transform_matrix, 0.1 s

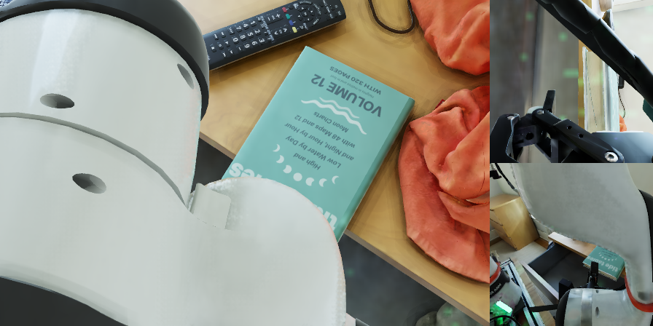R 335 -149 21, 69 67 -29, 34 7 94, 88. Camera 160 -311 862, 26 25 -93, 70 -72 0
matrix: -0.646 0.335 0.686 0.335 0.742 0.067 0.667 -0.149 0.178 0.940 -0.292 0.021; gripper: 0.088

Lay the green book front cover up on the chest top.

matrix: -0.669 0.352 0.655 0.319 0.724 0.104 0.682 -0.144 0.172 0.930 -0.324 0.021
